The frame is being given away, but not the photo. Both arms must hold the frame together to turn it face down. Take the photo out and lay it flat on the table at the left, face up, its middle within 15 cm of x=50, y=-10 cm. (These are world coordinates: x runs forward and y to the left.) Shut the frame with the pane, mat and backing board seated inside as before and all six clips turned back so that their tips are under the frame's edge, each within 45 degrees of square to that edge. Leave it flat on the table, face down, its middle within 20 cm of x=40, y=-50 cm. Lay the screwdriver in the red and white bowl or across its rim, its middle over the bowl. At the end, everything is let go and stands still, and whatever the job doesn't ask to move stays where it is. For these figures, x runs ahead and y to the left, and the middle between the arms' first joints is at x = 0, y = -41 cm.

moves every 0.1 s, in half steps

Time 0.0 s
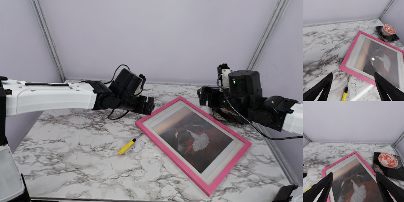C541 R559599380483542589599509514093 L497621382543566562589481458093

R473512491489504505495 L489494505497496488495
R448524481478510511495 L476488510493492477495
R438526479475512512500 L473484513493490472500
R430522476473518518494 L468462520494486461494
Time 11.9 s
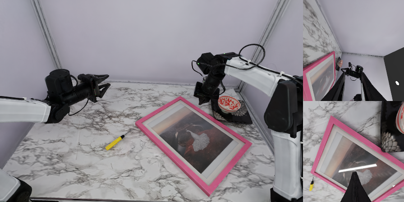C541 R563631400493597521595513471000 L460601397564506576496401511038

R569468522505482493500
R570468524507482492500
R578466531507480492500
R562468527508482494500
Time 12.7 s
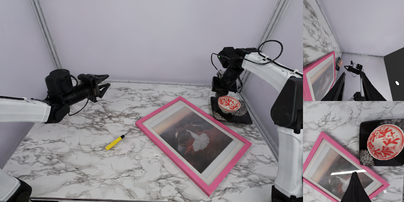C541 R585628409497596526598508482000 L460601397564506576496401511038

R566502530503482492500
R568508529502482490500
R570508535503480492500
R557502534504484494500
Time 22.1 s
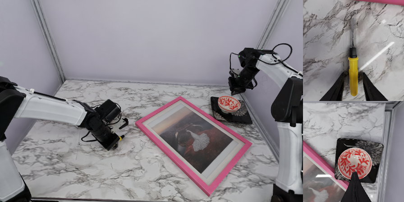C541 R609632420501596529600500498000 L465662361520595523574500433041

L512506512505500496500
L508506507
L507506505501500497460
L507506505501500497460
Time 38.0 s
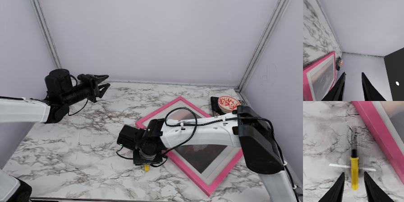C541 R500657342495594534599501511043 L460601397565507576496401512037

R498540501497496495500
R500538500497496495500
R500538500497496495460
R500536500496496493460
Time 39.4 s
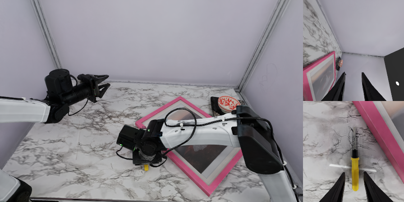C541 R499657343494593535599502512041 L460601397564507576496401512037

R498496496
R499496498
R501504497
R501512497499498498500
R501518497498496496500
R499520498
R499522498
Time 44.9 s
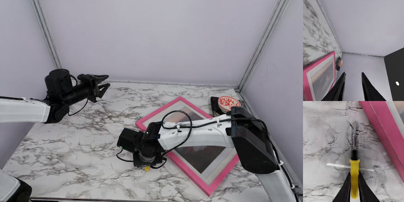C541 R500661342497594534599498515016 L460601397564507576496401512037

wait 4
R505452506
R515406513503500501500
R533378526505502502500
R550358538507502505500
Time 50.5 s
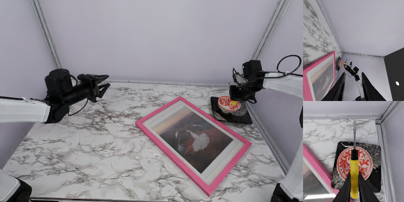C541 R609635415505583556600497495016 L460601397564507576496401512037

R504480540518496505500
R504480540518496505500
R501478538516496505500
R495478536516494505500
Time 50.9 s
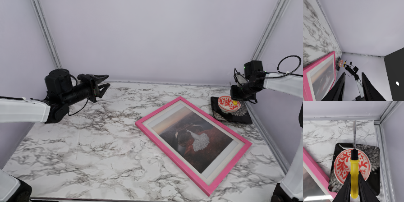C541 R611635417505582557600498494016 L460601397564507576496401512037

R492476533515494504500
R490476529515494504500
R490476529515496504500
R492476529515496504500
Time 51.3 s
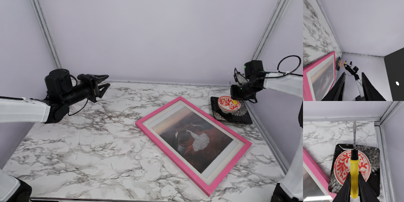C541 R610635418504581558600498495016 L460601397564507576496401512037

R493478526513496505500
R494484521511498504500
R496490511505498502500
R499498503
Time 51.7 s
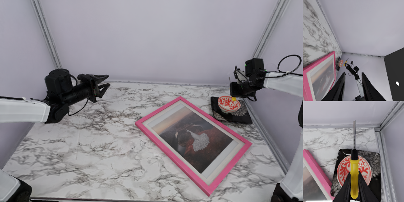C541 R609632421502578563600500496016 L460601397564507576496401512037

hold
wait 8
R500526496
R501546493
R501548493
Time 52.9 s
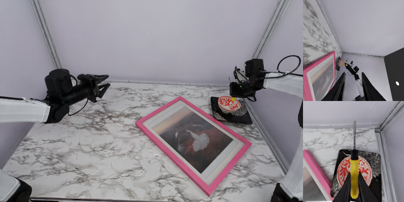C541 R609634421502578563600500497016 L460601397564507576496401512037

R501560488
R500558491
R501552493
R502544495
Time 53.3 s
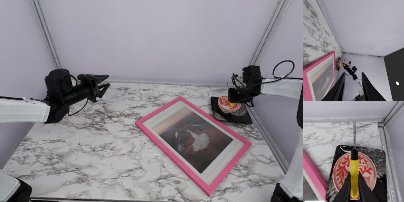C541 R609641420502579562600500497016 L460601397564507576496401512037

R501538497
R501532497
R501532497
R502534495
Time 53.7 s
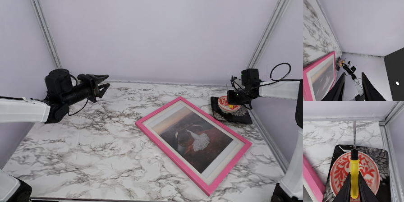C541 R609644420502578563600500497016 L460601397564507576496401512037

R501536493
R501536493
R501532493
R501526493
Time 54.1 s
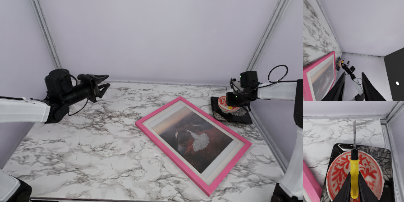C541 R609646420502578563600500497016 L460601397564507576496401512037

R501520493
R500516491
R502516490
R502518490
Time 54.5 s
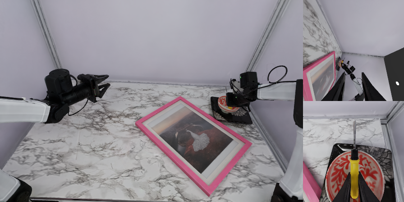C541 R609647420502578563600500497016 L460601397564507576496401512037

R500514491
R500508496
hold
hold
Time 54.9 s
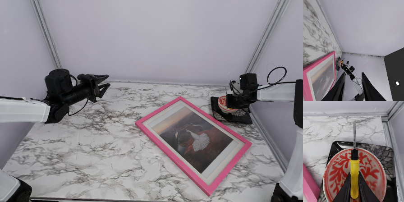C541 R609649419502578562600500497016 L460601397564507576496401512037

R499502498500500500517
R499500498500500500517
R499500498500500500514
hold
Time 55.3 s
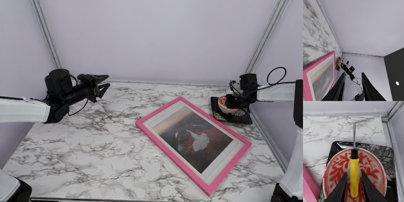C541 R609649419502578563600500497032 L460601397564507576496401512037

hold
hold
R499470489
R499440480
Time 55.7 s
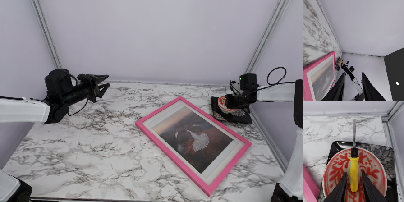C541 R609649419502578562600500497033 L460601397564507576496401512037

R490416467498498501500
R482390460500496500500
R465388452496492497500
R449404445491488495500
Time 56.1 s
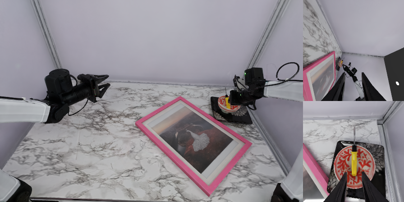C541 R609639415502579562600500497033 L460601397564507576496401512037

R448432454489488496500
R440454447487486495500
R440466440483484493500
R434464439483484493500
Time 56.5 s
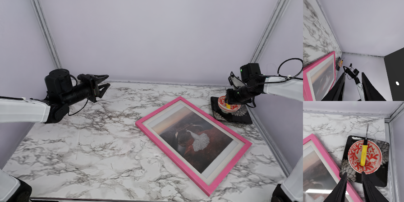C541 R599634407498583556600499505033 L460601397564507576496401512037

R425464434482480491500
R425466432482482491500
R430468434484482490500
R431474431484482490500
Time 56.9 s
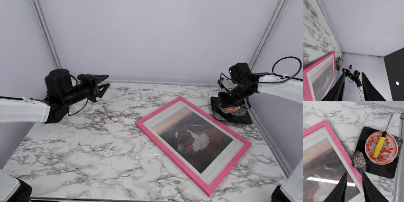C541 R587633398495588548598496517033 L460601397564507576496401512037

R433480432485484492500
R433482432483484493500
R433490432483486493500
R433494432483486493500
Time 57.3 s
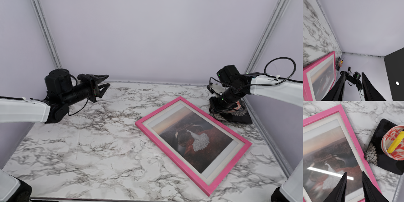C541 R575635389494592539596495528033 L460601397564507576496401512037

R434496434483488493500
R434498434483488493500
R435502432480488492500
R436506433480488492500
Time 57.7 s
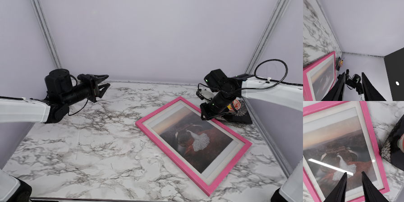C541 R564636380492594532592495539033 L460601397564507576496401512037

R434512434480488490506
R437518435479490488506
R436520433477490489500
R436518433479490488500
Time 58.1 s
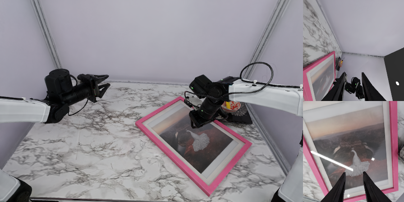C541 R552640372493597523588495548038 L460601397564507576496401512037

R438516432479488488500
R438516432477488489500
R437516431477488489500
R437516431475488490500
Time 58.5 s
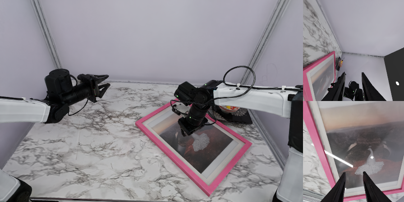C541 R542644364496599515583495556038 L460601397564507576496401512037

R442514431477488489500
R459508444480494492500
R468504449482496491500
R475502454483498493500
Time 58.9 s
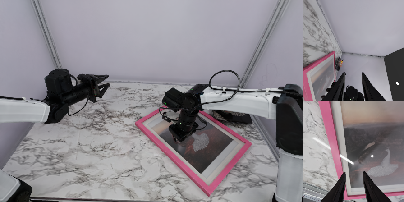C541 R533646357497600509579497561038 L460601397564507576496401512037

R475502459485496492500
R477504458485496492500
R483502461485496492500
R488498466488498493500
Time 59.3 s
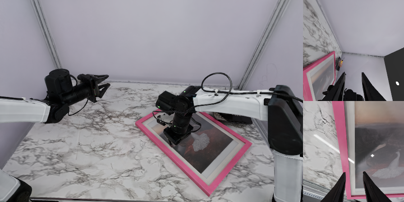C541 R529648354498600505577498564038 L460601397564507576496401512037

R490496467488500493500
R491496469489500492500
R491498469489500492500
R491498469489498492500
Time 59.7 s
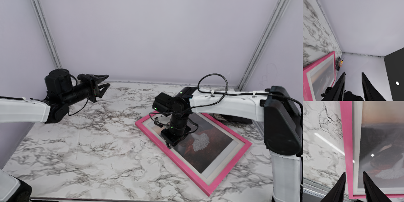C541 R527648353498600504576499565038 L460601397564507576496401512037

R498496472490500494500
R500494478490502494500
R504492480493502495500
R505492482493502495500
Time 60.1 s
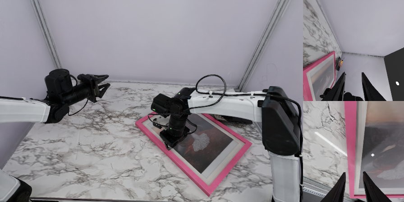C541 R526649351499600502575500566038 L460601397564507576496401512037

R505492482493502495500
R505492482493502495500
R505494482493502495500
R505498487496502495500
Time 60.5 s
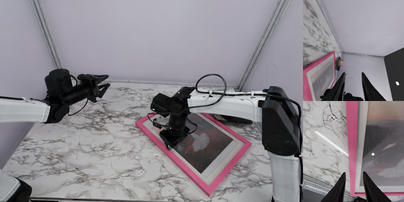C541 R526648350500600501575500566038 L460601397564507576496401512037

R506500490
R505502496
hold
hold
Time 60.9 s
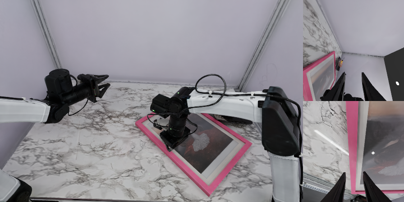C541 R526648349501600499576500565038 L460601397564507576496401512037

hold
R497518499500500500506
R496530495500500500506
R495542494
R495544494
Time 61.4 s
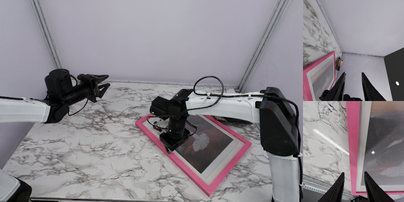C541 R527651348502600498576499565044 L460601397564507576496401512037

R495538498
R495532503
R495522504
R497524504
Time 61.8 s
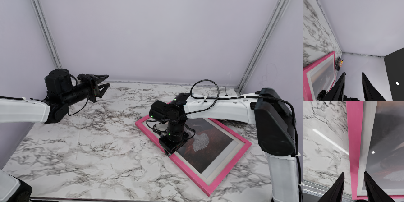C541 R526654348502600498576499565044 L460601397564507576496401512037

R496524502
R498524501
R498526501
R498526501
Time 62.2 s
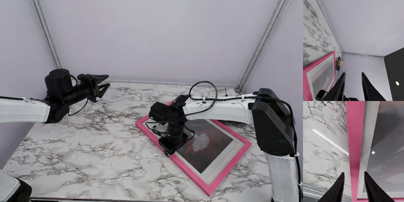C541 R526656348502600499576499565044 L460601397564507576496401512037

R498524501
R500520500
R498514501
R498512501
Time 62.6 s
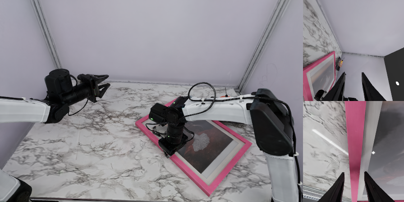C541 R526657348502600499576499565044 L460601397564507576496401512037

R500510500
R500510500
R500510500
R500506500
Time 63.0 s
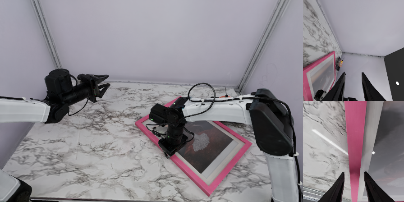C541 R526658348502600499576499565044 L460601397564507576496401512037

R500504500
R500504500
R498504501
R500504500
R500504500
R500504500
R500504500
R500504500
R500504500
R500504500500500500485
R498504501500500500485
R497504499498500501490
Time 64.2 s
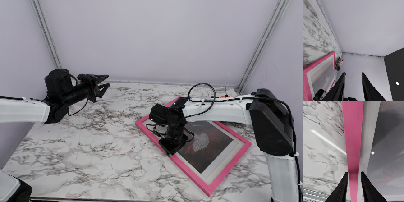C541 R526658349503600500576498565030 L460601397564507576496401512037

R496504497
R496504495
R496504495
R496504495496500502471
R496504497498500501471
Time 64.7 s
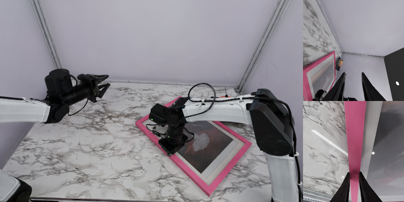C541 R526658348502600500576499565020 L460601397564507576496401512037

R499504498498500501481
R499504498498500501481
R499504498498500501481
R499504498
R499504498
R499504498
R499504498
R499504498
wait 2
R499504498
hold
R499504498
R499504498
hold
R499504498
R485484492495500504490
R469464486491500509490
R462440485486500516490
R457416485481502520490
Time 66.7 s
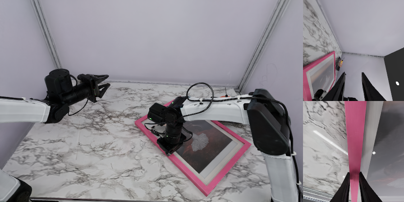C541 R524657349501600498577501564020 L460601397564507576496401512037

R460390482479504526490
R460370482479510530490
R476390483483508524490
R481384485486518520490
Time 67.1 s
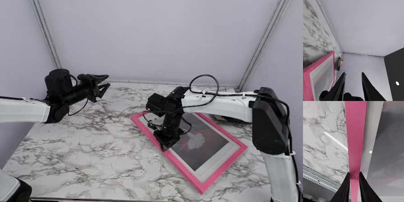C541 R518648348492599491578512561020 L460601397564507576496401512037

R482372486488528521490
R482368486490532520490
R490358489491538522490
R502350495494542521490
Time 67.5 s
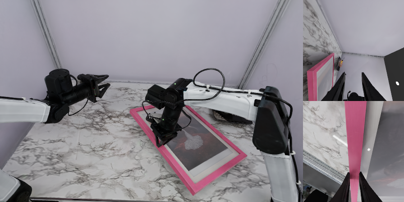C541 R513640347482597486583523551020 L460601397564507576496401512037

R509354496495540518490
R518344496496542520490 L522492480502504495500
R530340497499542521490 L543484461503508487500
R538362499503534514490 L541486462503508487500
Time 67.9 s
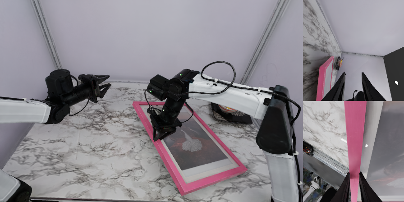C541 R510630346471594483587534536021 L463601395566505575495401512037

R541358502506534513490 L550480449503510483500
R541352507510534515490 L550472447506510479500
R541340511512538521490 L556466437506510475500
R541352511516532519490 L544472449506508479500
